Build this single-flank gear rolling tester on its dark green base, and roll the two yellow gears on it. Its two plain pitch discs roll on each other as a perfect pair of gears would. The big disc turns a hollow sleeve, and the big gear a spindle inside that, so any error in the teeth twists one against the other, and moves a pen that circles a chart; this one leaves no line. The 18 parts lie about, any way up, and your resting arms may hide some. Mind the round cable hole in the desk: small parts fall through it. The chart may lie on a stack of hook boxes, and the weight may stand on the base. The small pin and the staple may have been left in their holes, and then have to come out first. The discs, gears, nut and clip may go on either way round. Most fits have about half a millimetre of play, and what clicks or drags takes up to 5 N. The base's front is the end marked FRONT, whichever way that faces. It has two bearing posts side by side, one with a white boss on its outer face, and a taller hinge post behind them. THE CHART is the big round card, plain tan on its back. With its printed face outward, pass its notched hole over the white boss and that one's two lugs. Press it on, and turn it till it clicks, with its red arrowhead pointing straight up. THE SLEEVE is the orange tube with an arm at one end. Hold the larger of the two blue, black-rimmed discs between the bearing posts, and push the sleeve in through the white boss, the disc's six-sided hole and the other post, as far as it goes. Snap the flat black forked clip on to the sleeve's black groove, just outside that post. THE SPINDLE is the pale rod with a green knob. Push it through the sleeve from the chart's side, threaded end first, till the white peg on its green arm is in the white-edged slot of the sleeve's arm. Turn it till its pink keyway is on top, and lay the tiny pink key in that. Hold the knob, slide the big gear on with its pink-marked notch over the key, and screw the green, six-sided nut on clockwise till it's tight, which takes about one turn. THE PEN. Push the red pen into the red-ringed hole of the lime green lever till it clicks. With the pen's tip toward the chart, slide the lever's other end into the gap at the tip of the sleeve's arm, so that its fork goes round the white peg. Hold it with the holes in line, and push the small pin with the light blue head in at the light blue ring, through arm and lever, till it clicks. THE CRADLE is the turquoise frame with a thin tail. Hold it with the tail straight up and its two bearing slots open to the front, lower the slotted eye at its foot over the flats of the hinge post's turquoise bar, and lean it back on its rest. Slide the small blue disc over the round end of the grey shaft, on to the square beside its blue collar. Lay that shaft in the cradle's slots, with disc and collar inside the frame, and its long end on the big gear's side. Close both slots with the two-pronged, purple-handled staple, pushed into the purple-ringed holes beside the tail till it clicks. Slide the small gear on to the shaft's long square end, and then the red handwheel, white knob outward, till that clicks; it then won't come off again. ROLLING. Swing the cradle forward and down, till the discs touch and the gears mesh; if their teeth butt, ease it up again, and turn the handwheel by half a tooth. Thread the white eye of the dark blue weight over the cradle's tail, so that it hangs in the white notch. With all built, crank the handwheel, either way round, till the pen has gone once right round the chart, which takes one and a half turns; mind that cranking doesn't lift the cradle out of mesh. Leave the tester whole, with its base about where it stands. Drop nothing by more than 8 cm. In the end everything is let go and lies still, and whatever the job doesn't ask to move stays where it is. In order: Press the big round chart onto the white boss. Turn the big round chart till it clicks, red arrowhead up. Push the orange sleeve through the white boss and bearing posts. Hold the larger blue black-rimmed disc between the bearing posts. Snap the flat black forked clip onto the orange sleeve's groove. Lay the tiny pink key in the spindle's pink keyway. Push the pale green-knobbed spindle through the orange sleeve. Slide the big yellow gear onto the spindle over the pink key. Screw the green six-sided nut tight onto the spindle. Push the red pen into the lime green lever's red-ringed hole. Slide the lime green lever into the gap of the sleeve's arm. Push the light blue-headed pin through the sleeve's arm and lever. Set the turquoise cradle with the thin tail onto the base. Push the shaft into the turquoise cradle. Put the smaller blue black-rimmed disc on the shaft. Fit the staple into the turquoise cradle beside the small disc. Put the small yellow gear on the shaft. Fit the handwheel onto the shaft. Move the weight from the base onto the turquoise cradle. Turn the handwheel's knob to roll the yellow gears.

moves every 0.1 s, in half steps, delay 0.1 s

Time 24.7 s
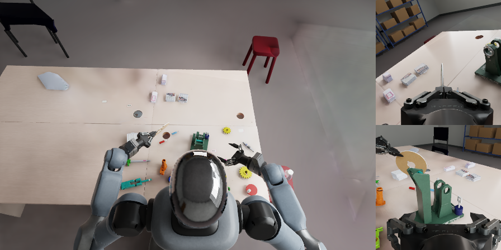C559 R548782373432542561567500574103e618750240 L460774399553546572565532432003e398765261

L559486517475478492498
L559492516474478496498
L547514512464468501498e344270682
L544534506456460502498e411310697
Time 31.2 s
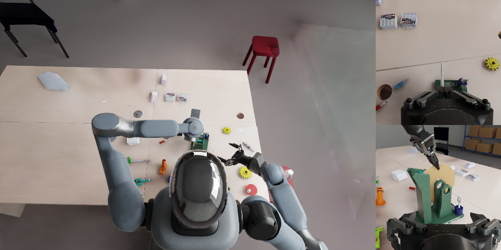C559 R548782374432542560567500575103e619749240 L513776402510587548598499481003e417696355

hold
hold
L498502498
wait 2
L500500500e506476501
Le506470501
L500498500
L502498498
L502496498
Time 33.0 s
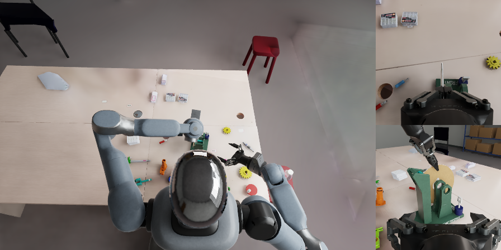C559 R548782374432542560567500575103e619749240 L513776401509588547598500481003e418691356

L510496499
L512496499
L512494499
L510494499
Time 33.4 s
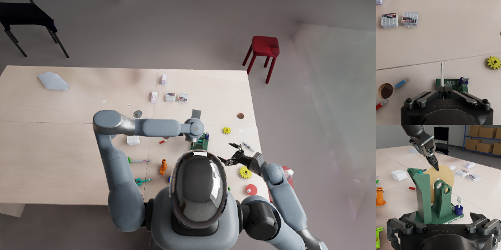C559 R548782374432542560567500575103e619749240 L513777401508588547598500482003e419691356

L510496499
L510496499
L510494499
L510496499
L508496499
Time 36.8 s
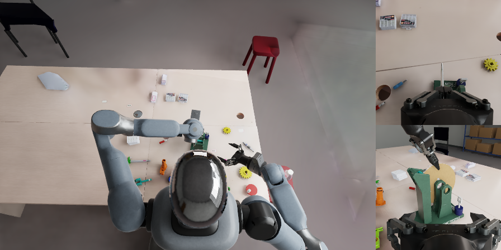C559 R548782374432542560567500575103e619749240 L514775402511587549598498481003e418690355

L500500504e506488501
L500500502
L502502500
L504502498
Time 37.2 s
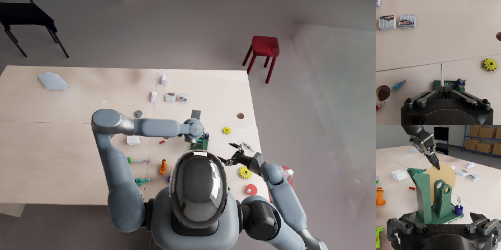C559 R548782374432542560567500575103e619749240 L514775401511587549598498481003e419689356

L504500498
hold
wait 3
L501500494512500499498
L499500490520500496498
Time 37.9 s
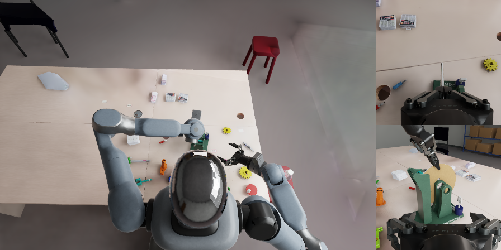C559 R548782374432542560567500575103e619749240 L515775402511586550598499482003e419689356

L499502484520502496498
L497504484520502496498
L497504484520502496498
L497504484518502498498e512488503
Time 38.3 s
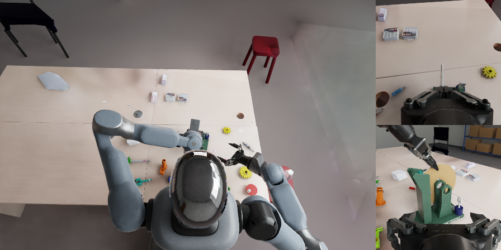C559 R548782374432542560567500575103e619749240 L514775400513576564598498481003e419690356

L499504486514500497498e516482505
L499502492506502501498
L499502494
L500502496
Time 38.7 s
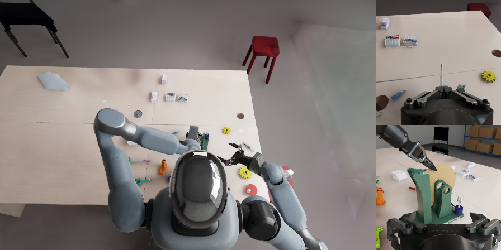C559 R548782374432542560567500575103e619749240 L514775399514570570598499481003e420688356

L500502496
L500502496
L500502496
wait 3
L500500498500500500514
L500500498500500500510
L500500500500500500507
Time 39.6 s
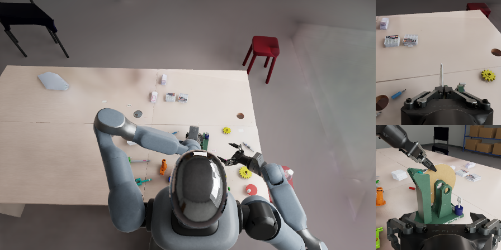C559 R548782374432542560567500575103e619749240 L515775398515571569598499480008e420688356

L495500508
L495500508
L495500506
L496500504
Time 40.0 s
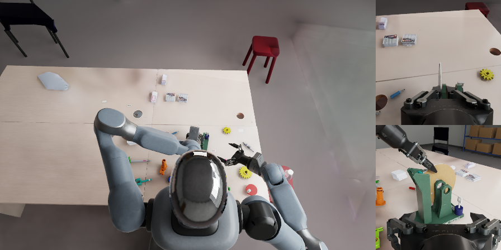C559 R548782374432542560567500575103e619749240 L515775397515571569598499480012e421688356

L500504518488498503500
L503508532475498506500
L506502549473498506500
L504506547473498506500
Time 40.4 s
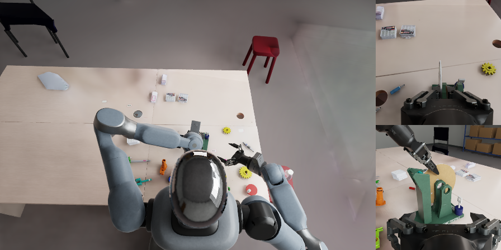C559 R548782374432542560567500575103e619749240 L515778400513580559598499480012e421688356

L504512547473498508500
L504516543473498508500
L504518543473496506500
L502522538473496506500e531542513
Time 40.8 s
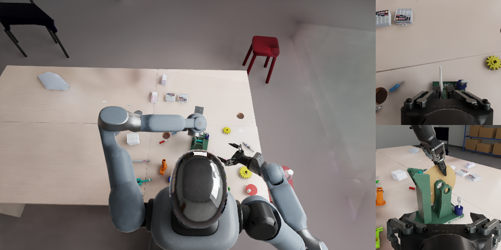C559 R548782374432542560567500575103e619749240 L517781407508591541598500480012e426688358

L501526536471498507500e535554515
L501532528469498507500
L500518524484496503488
L497504516498496500488
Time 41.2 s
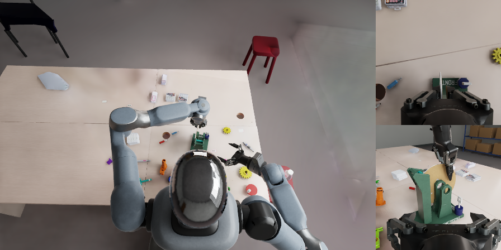C559 R548782374432542560567500575103e619749240 L517786412503598522598501479009e433694361

L498500504500500500494
hold
hold
hold
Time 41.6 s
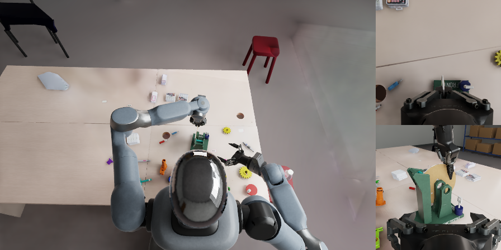C559 R548782374432542560567500575103e619749240 L517787413503598521598501480003e433695361

L500492498516500497498
L500486496533500493498
L503484488537502491498e451522487
L503482486537502493498e459524488
L501484484537502493498
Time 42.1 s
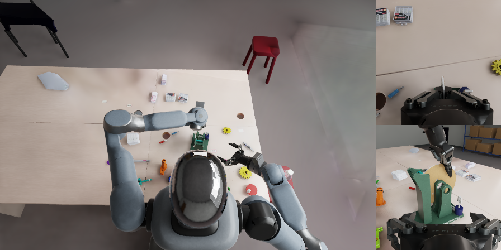C559 R548782374432542560567500575103e619749240 L517784413507590542598501481003e426697359

L501486484537502493498
L502488482535502493498
L500488482535502493498
L500488480537502493498
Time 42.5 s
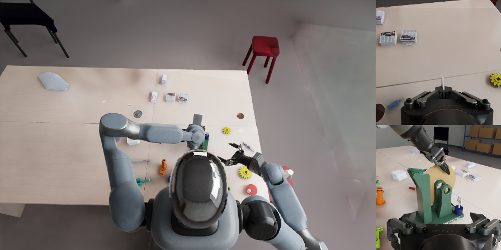C559 R548782374432542560567500575103e619749240 L516781411511575565598501482003e422700357

L500490478537502493498
L500494480529502495498
L500496482522502496498
L499496484522502496498e519498508
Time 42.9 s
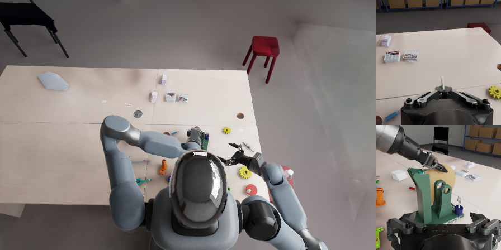C559 R548782374432542560567500575103e619749240 L516778409514556582598501482003e422703357

L499498488514502497498e517490508
L501502492
L501502494
L501502494
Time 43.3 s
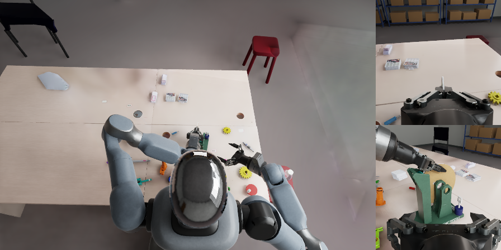C559 R548782374432542560567500575103e619749240 L516778408516548586598501482003e424703358

L501502494
L501502494
L501502494
L501502494
L501502494
L501502494
L501502494
L501502494
L501502494
L501502494
L501502494498500500514
L501502494498500500509
L500500498500500500506
hold
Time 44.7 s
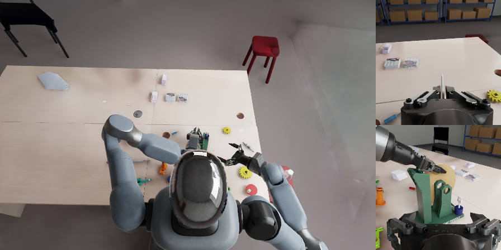C559 R548782374432542560567500575103e619749240 L516778407516549586598501481011e424703358

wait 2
L496486476
L491470449
L482466438
L467468443
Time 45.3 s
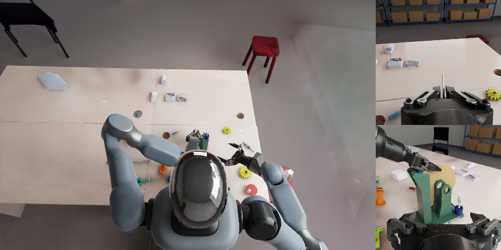C559 R548782374432542560567500575103e619749240 L514774401515548586598501482011e423701358

L473480463
L455494486
L434498500e436474472
L426498501e425474461
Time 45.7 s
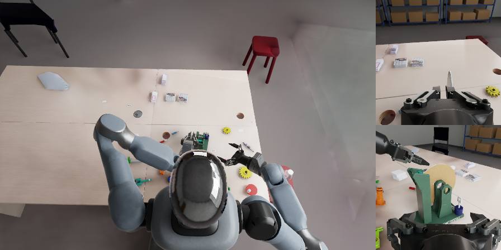C559 R548782374432542560567500575103e619749240 L506771396516548586598501481012e416698355

L454496500
L450500499
L440498500
L424500501
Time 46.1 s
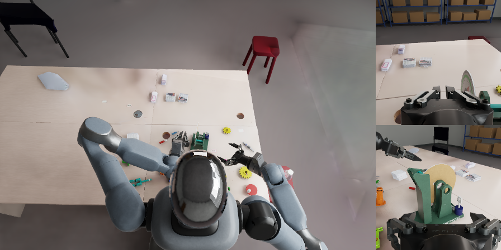C559 R548782374432542560567500575103e619749240 L494770396516548586598500481012e404694348

L452498500
L450498499
L440496502
L423500503
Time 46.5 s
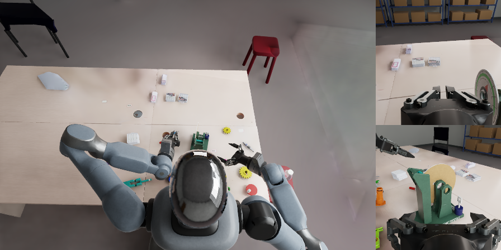C559 R548782374432542560567500575103e619749240 L482770397516548586598500481012e391691337

L452498500e448508437
L450500499e448514431
L442498501
L423500503
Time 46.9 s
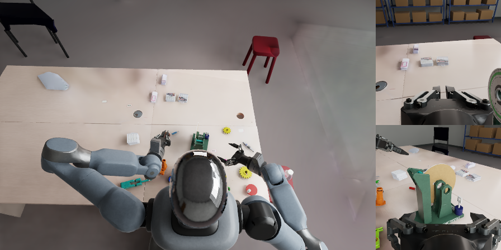C559 R548782374432542560567500575103e619749240 L471769397517548586598501481012e379692322

L452498502
L450498501
L437496504e463520398
L425498505e466526388
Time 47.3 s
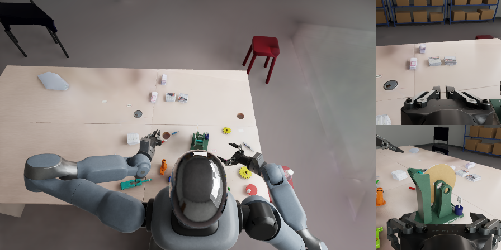C559 R548782374432542560567500575103e619749240 L459769397517548586598501480012e371692305

L447498505
L457500504
L459498504
L457498504
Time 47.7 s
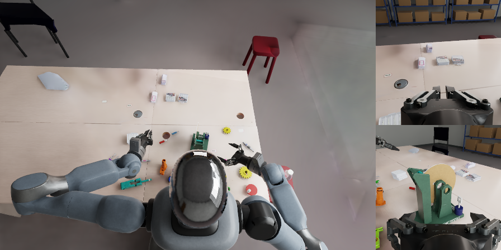C559 R548782374432542560567500575103e619749240 L449769398517548586598500481012e366696289

L468500503
L474500504
L478500502
L482498502
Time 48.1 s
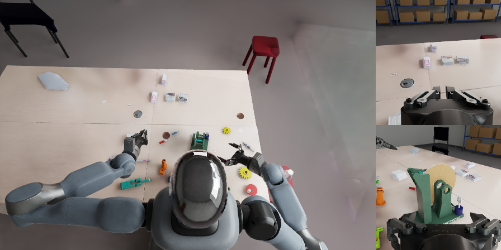C559 R548782374432542560567500575103e619749240 L443769398516549586598500481012e365698281

L484498503
L484498503
L484498503
L486498503
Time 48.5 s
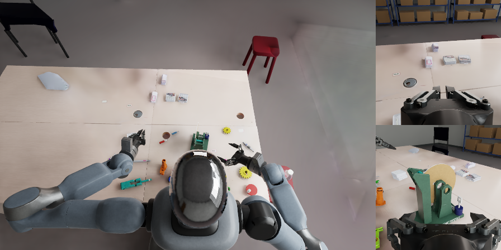C559 R548782374432542560567500575103e619749240 L440769398516549586598500481012e365698277

L490498503
L494500503
L496498502
hold
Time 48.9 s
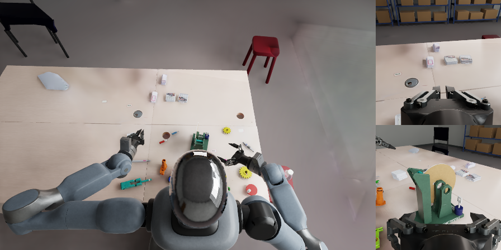C559 R548782374432542560567500575103e619749240 L439769398516549586598500481012e365699275

hold
hold
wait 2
R470494493494502497460
R443490489490506495460
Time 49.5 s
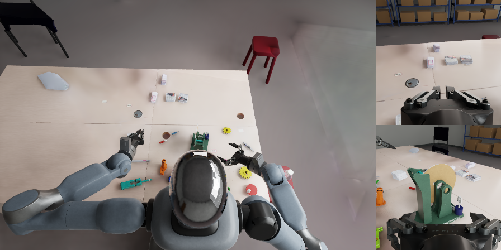C559 R548782373433543560567501574099e619749240 L439768398516549586598501481012e365699275

R419476482490506495460
R447480489494502499470
R447480489496502500483e512500523
R439488488490508495492e511506535
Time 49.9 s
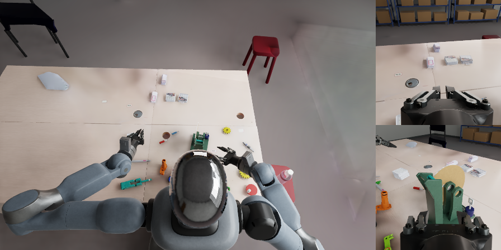C559 R537780371437549560571504570051e618752243 L439768398516548586598501481012e365699275

R418480478490504495500
R443480489
R449486487494502497500e557458578
R441492486488508497500e569442621
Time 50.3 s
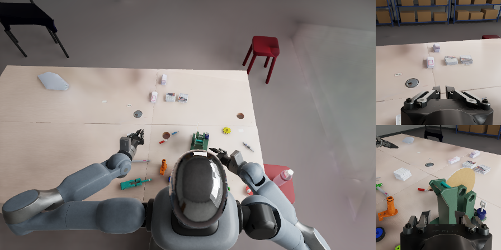C559 R525778369442555560574507566047e622751253 L439768398516548586598501481012e365699275

R424486479491504493500
R449488487
R447492487496500498500e500498588
R439502488490506495500e483510617
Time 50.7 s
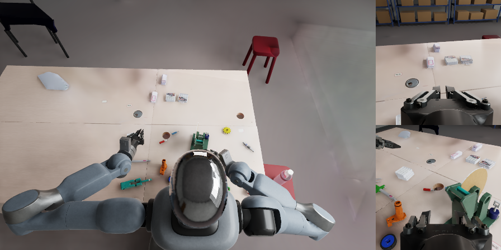C559 R514778367446561559578509562047e629746275 L439768398516548586598501481012e365699275

R421494483490504495500
R447490491
R447502489494500499500e458526564
R443518489490506495500e435542574
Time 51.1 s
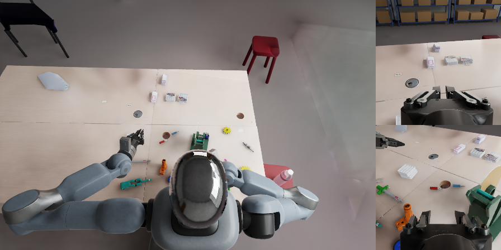C559 R503778364450566557581511558047e622751293 L439768398516548586598501481012e365699275

R425518485490506497500
R453510492494504499500
R461524492494502497500e462510545
R454540494492506495500e453508554
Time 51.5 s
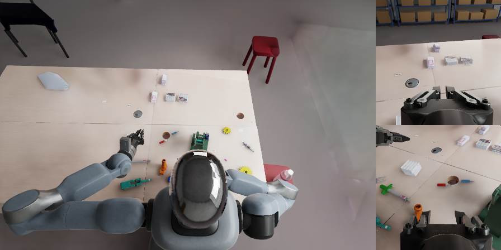C559 R492781362453570555583512555047e610759303 L439768398516548586598501481012e365699275

R443546489490506497500
R463530493494502497500
R467534493494502497500e470498537
R459548490492506497500e462496545
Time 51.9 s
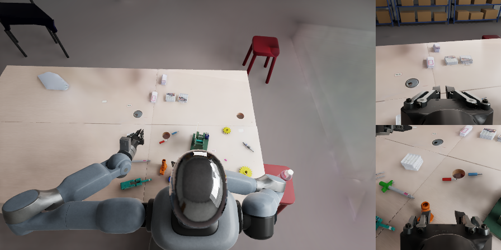C559 R483789360457574552585513550047e600763312 L439768398516548586598501481012e365699275

R457552492492504495500
R470536495494502495500
R476530498496504498500
R476530494e481486534
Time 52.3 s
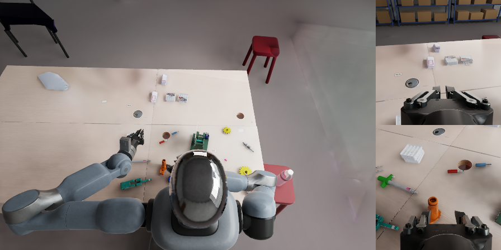C559 R476797359461577550587514547047e592763318 L439768398516548586598501481012e365699275

R479532492496502498500e484478541
R484520501
R484516501498502500500
R488514499
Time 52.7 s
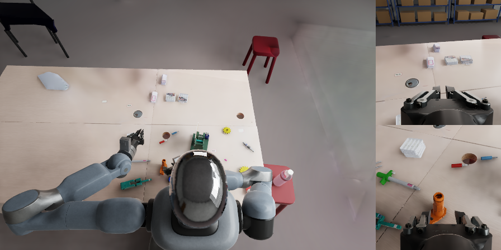C559 R472802358462578549588514546047e589762323 L439768398516548586598501481012e365699275

R488512497498500500500e490488521
R488512495e490484525
R488508501500500498500
R488510499
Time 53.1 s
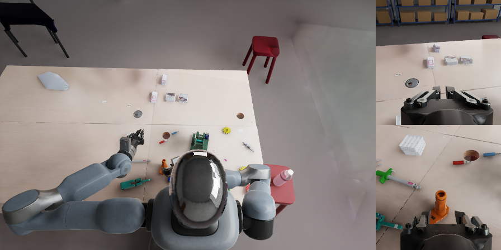C559 R471805357463579549588514545047e587761325 L439768398516548586598501481012e365699275

R492508499
R498504500
Re497494508
R496500498e497494508
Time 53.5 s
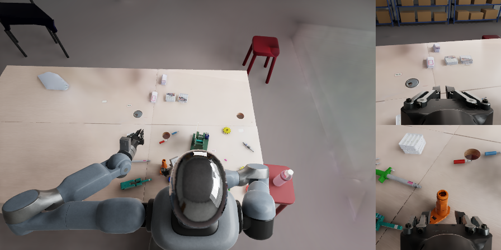C559 R469806357464579549589513544047e586761326 L439768398516548586598501481012e365699275

hold
hold
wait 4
R495512508498500500500
R491524513
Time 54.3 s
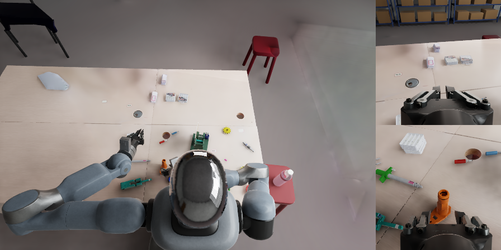C559 R469807357463579548588514545047e585760326 L439768398516548586598501481012e365699275

R495526516
R495520514498500500500
R495516510
R495514510
